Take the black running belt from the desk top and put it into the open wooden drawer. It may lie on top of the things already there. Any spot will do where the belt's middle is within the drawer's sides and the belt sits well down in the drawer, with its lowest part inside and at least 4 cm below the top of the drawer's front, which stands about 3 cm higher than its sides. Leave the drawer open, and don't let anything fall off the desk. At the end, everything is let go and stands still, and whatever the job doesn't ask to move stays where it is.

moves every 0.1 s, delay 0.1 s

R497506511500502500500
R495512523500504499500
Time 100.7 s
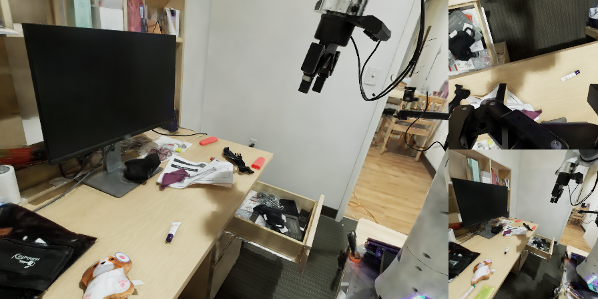C524 R555528408486599500440491421087e653470328

R490522542500507498500
R488530558500509497500
R486535571499511496500
R484536578499512496500
R483536582500512495500
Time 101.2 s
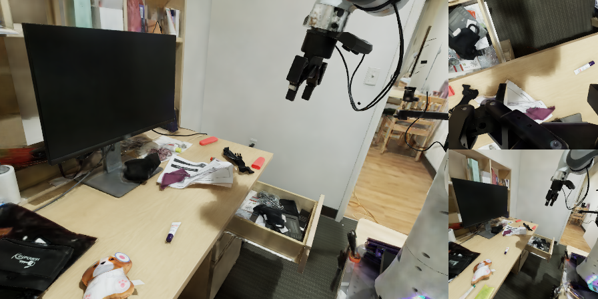C524 R552538422486599500433490426087e644465335

R482536583500512495500
R481535582500512495500
R480535582499512495500
R479535582499512496500
R477535582499513497500
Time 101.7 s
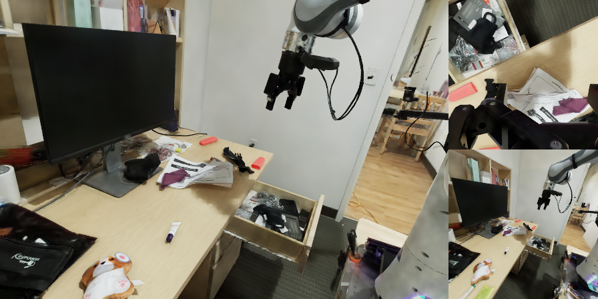C524 R547552448491600501424494436087e622460353

R476537582499513497500
R476538581499513497500
R476541580499512497500
R477544579499512498500
R477547577499512498500
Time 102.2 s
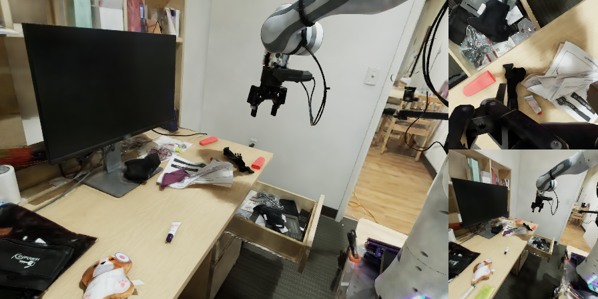C524 R541567474496600501415497447087e601466374

R478550576499512498500
R479555572500511498500
R479559568500510498500
R481564559500509499500
R481568553500508500500
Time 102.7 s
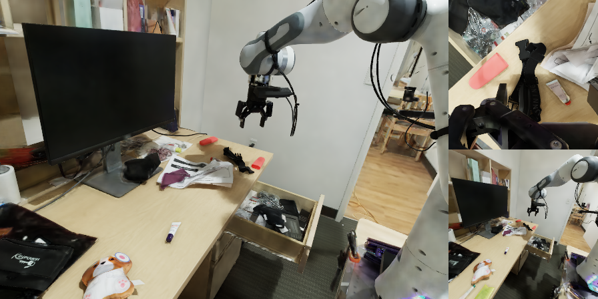C524 R537587497500600500409500458087e584482393

R484566541500506501500
R486562531500504501500
R488550522500503502500
R489539515501503502500
R490521512501502503500
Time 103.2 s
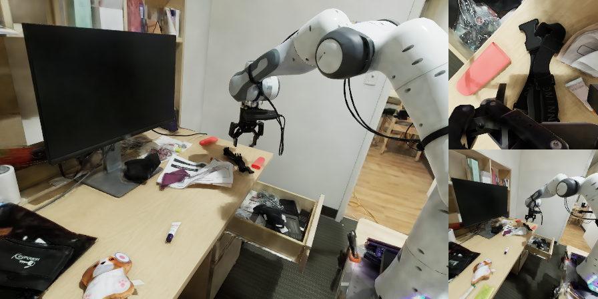C524 R534612507502600499407502463087e577500405

R492508509501502503500
R492499508500502503500
R493495507500502503500
R494496506500502503500
R495497504500502503500
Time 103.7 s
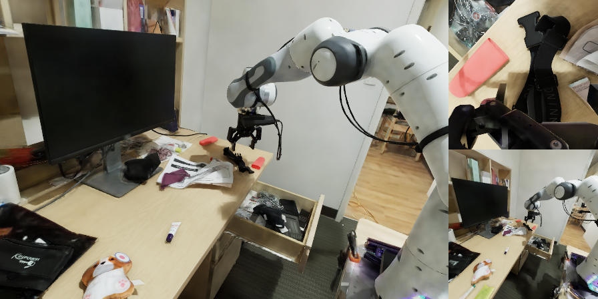C524 R533616508502600500407502463087e576504407

R496499503
R498500502
R498501501
hold
hold
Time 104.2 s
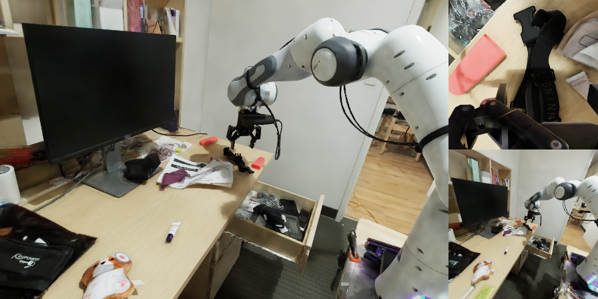C524 R532615509500600500407500464087e576504408

hold
hold
hold
R502508501500500500477
R503516502500500500477
R503526503500500500480
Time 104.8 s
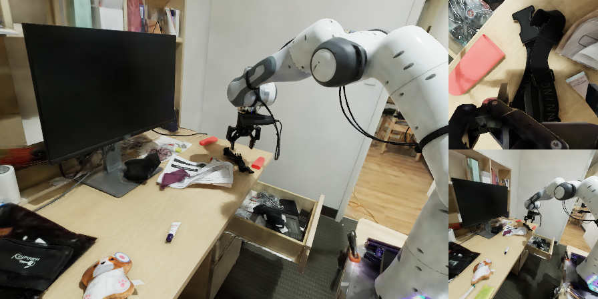C524 R532616509500600500407499464079e576505408

R502532505500500500490
R500535505
R499534505
R498528505
R498521505
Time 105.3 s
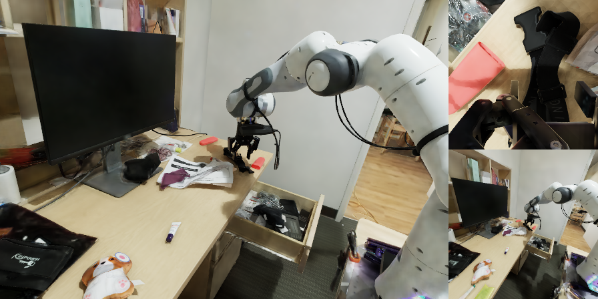C524 R533628509500600498406500465064e575511411

R498515505
R498511505
R498506504
R499503504
R499501503
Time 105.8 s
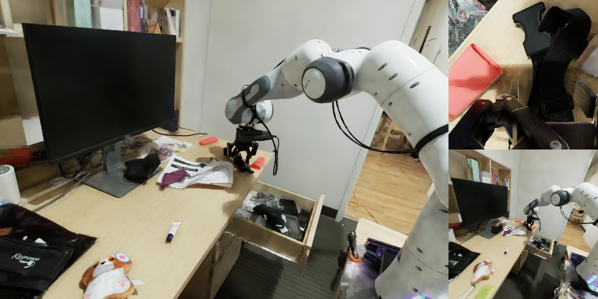C524 R533633509500600498406500465064e575515412

R499500503
R499500503
R499501502
hold
hold
hold
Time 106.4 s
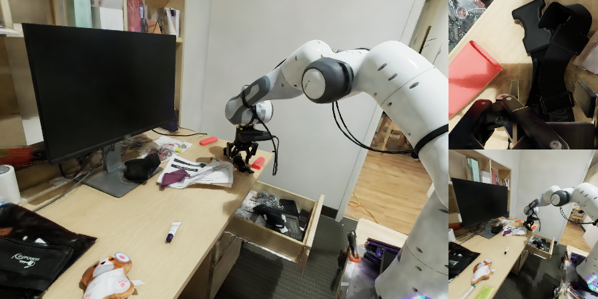C524 R532633510500600499406500465064e575515412

hold
hold
hold
R501499500500499500460
R501499500500499500460
R501499499500499500460
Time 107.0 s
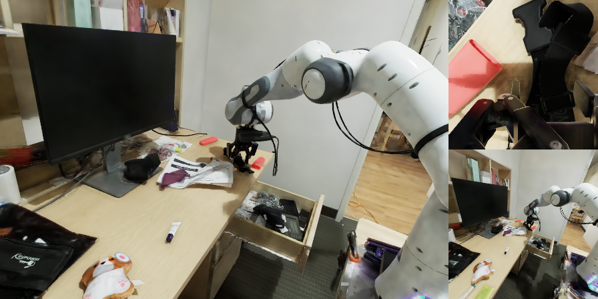C524 R533634510500600500406500465056e575515412

R500499499500500500460
R500499499500500500460
R500499499500500500460
R500499499500500500460
R500499499500500500460
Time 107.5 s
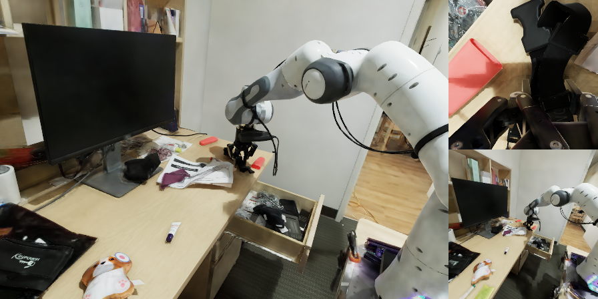C524 R533634511500600500407500464041e575515412

R500489499
R500480499
R503461497
R506444495
R515438488
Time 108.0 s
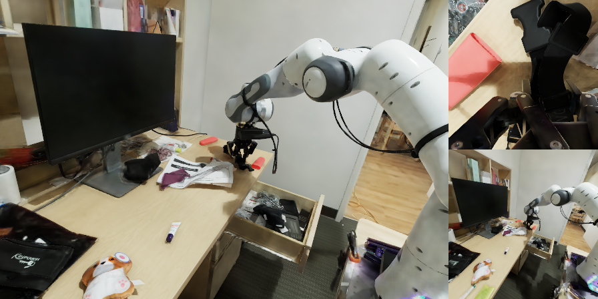C524 R531630512498600501407499464041e575513412

R524438481498500498490
R524456480497500497490
R520473480497500496490
R515488483498499496490
R512496486498499496490
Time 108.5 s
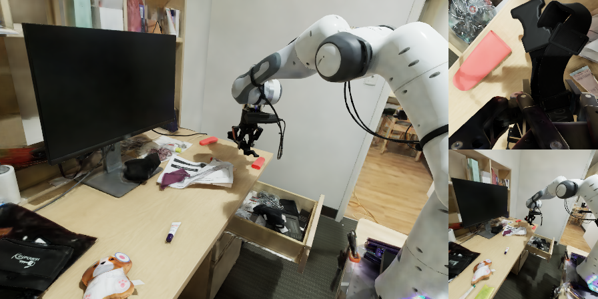C524 R535613511496600501406497465041e578502408

R510497489499499496490
R508496491499499496490
R507494494500499496490
R505493496
R503495497
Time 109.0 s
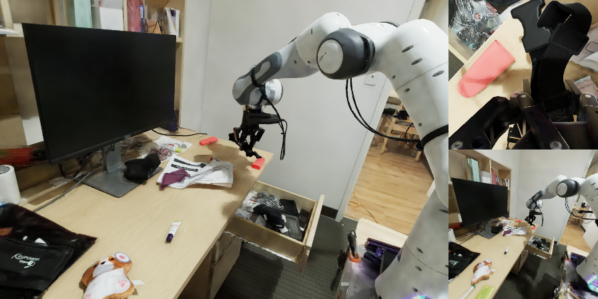C524 R537613508499600500407499463041e578500407

R502497498
hold
hold
R500502501
R499502501
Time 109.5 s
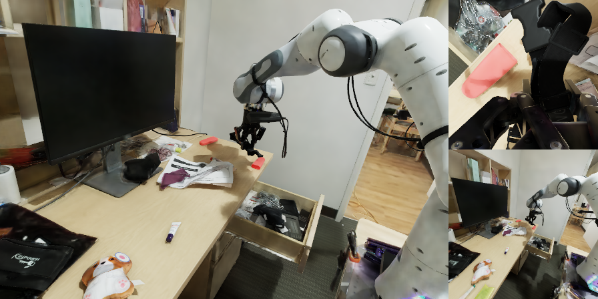C524 R538612507500600500407500463041e579499406

R499501502
R499501502
R499501502
R498501502
R498501502
R499501502
R509501492499506500490
R520501483498511500490
R537501467497519500490
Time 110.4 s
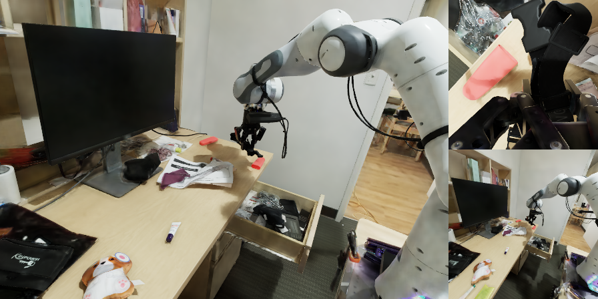C524 R538612507500600500406500466041e579498405

R550498453496525500490
R558496443496530501490
R561496436496533502490
R560503433497534503490
R558511432497534503490
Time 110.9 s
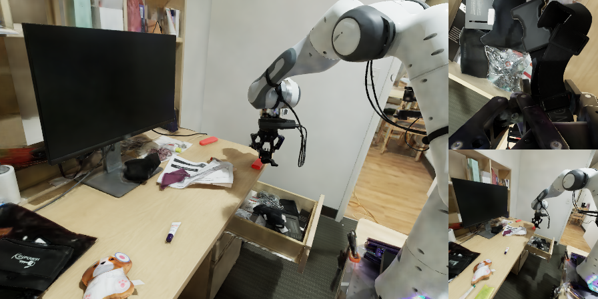C524 R558615493504600492400504498041e583489400

R552528437498531503490
R546541443499528503490
R534557458500522503490
R524568470501516503490
R513577486502511502490
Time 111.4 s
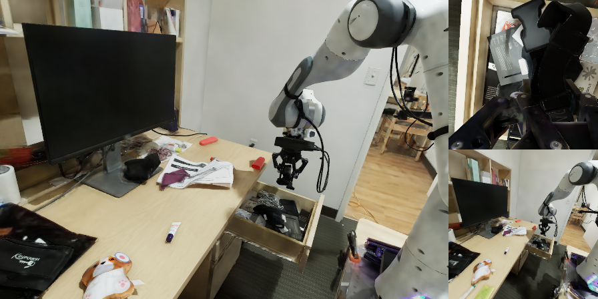C524 R577628472500599486405505532040e587484397

R506585497502506502490
R502583504503502502490
R500578509503501502490
R499563513503500502490
R499551515503500503490
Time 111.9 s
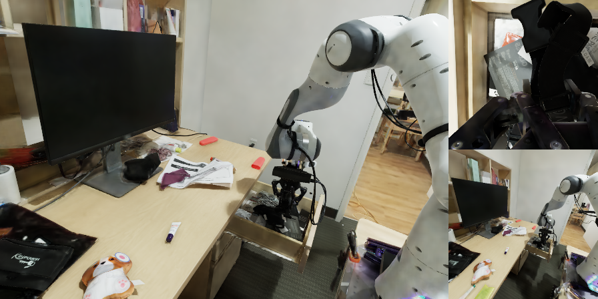C524 R580655466500599486408506539040e583497407

R498536515503500503490
R498526514503500503490
R499520513503500503490
R499517512503500503490
R499513510503500503490
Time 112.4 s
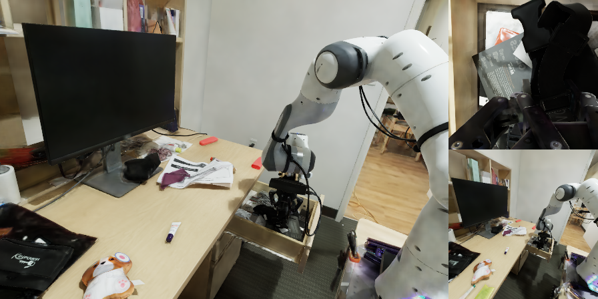C524 R580667468500599486408506538040e581507413

R500510509503501503490
R500508509503501503490
R500506508503500503490
R500505508503500503490
R500505508503500503490
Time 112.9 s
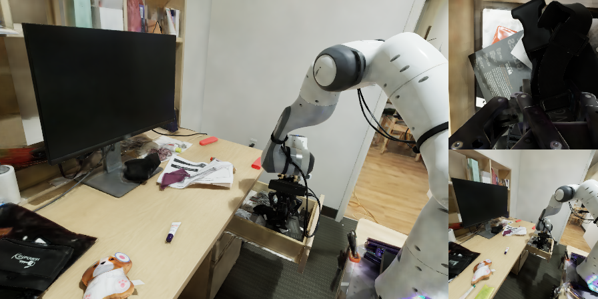C524 R579668468500599486408505539040e581509414

R501505506
R501504504
R500502502
hold
hold
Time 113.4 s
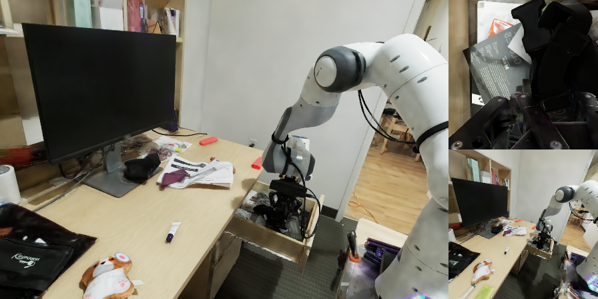C524 R580669470498599489408502539040e582510415

hold
hold
R500500499499500500532
R500500499499500500532
R500500499499500500532
R500500499499500500525
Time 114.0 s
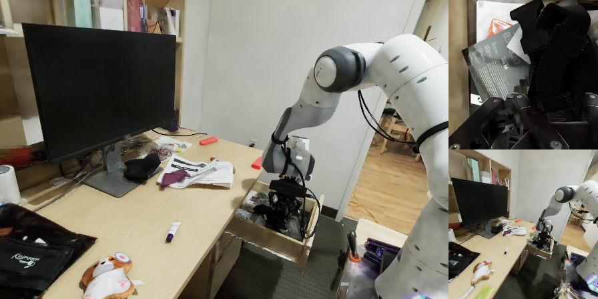C524 R579670470497599489408502539052e582510415

R501489500499500500516
R501478502499500500507
R502456503
R502435502
R502418498
